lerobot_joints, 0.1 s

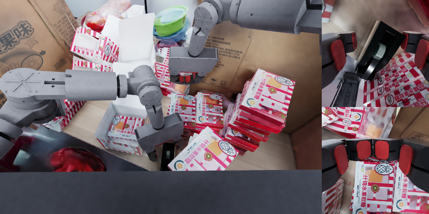R joints 5 104 133 30 -61 55 46, 720 -122 206, 40 -3 -92, -8 -100 -1, 1. L joints 1 108 23 -57 77 -65 86, 397 -15 38, 0 -10 -99, 32 -94 10, 106. Torso joints 581. Base. Head 0 54. Camera 137 0 801, 58 1 -82, -1 -100 -1
{"right_j1.pos": 5.3, "right_j2.pos": 104.3, "right_j3.pos": 133.2, "right_j4.pos": 29.7, "right_j5.pos": -61.2, "right_j6.pos": 55.3, "right_j7.pos": 46.2, "right_grip.pos": 1, "left_j1.pos": 1.4, "left_j2.pos": 108.4, "left_j3.pos": 22.7, "left_j4.pos": -56.8, "left_j5.pos": 76.8, "left_j6.pos": -65.4, "left_j7.pos": 85.8, "left_grip.pos": 100, "t1.pos": 581.5, "forward.pos": 0.0, "left.pos": 0.0, "turn_left.pos": 0.0, "pan.pos": 0.0, "tilt.pos": 54.4}

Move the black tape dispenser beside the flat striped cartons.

{"right_j1.pos": 5.3, "right_j2.pos": 104.3, "right_j3.pos": 133.2, "right_j4.pos": 29.7, "right_j5.pos": -61.2, "right_j6.pos": 55.3, "right_j7.pos": 46.2, "right_grip.pos": 0, "left_j1.pos": 1.3, "left_j2.pos": 108.9, "left_j3.pos": 22.9, "left_j4.pos": -56.8, "left_j5.pos": 76.8, "left_j6.pos": -65.8, "left_j7.pos": 84.8, "left_grip.pos": 100, "t1.pos": 581.5, "forward.pos": 0.0, "left.pos": 0.0, "turn_left.pos": 0.0, "pan.pos": 0.0, "tilt.pos": 54.3}
